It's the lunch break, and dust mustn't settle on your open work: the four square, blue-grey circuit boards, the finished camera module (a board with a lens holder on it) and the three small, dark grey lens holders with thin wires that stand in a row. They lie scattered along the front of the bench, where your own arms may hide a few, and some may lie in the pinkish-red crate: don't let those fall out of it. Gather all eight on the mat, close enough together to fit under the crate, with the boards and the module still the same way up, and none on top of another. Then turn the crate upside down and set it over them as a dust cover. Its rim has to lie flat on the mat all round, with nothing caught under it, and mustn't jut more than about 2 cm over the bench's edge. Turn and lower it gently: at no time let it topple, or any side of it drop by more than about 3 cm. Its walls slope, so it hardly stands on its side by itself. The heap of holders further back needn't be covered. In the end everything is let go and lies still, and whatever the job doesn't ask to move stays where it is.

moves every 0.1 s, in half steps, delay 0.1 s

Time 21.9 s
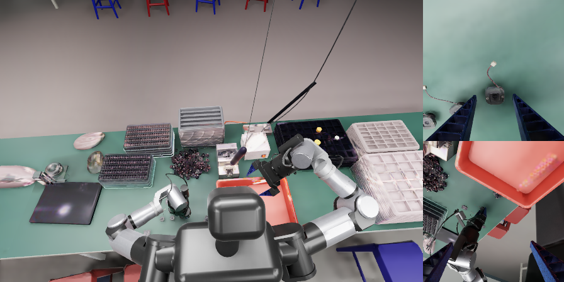C557 R543742348451587497550525417099e624702311 L451828336500600500597500474050e405743298

L500504498500500500460
L500500500500500500473
L502500500500502500486
L502500500500502500487
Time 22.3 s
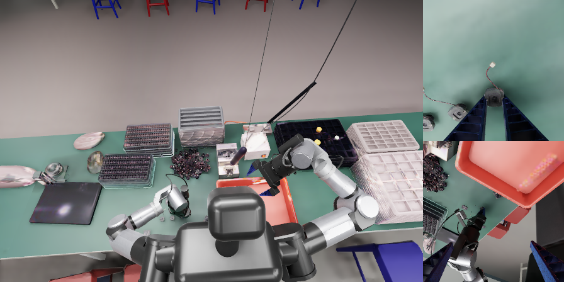C557 R543742348451587497550525417099e624702311 L451829336500600500597500474022e405743298

L500500500500500500487
L500488500
L500474502
L499448504
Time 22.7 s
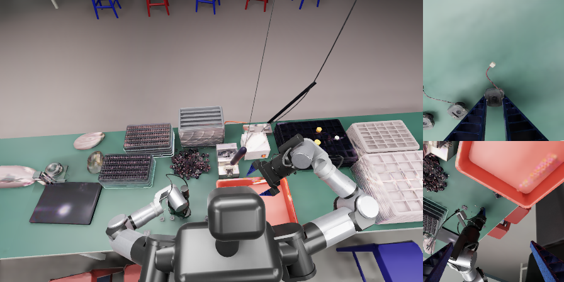C557 R543742348451587497550525417099e624702311 L451827336500600500596500474022e404743298

L499428504
L501452504
L501484504
hold
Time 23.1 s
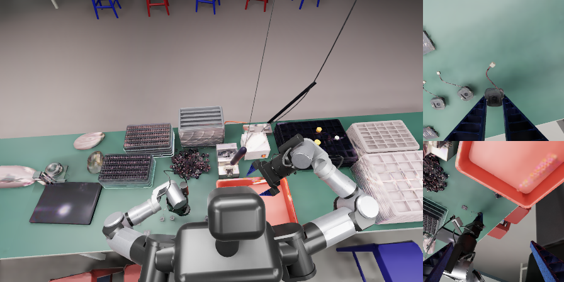C557 R543742348451587497550525417099e624702311 L452818336500600501596500474022e402739299

hold
L478498497500496500490
L458496495500492500490
L442496495500488500490
L436496496500486500490
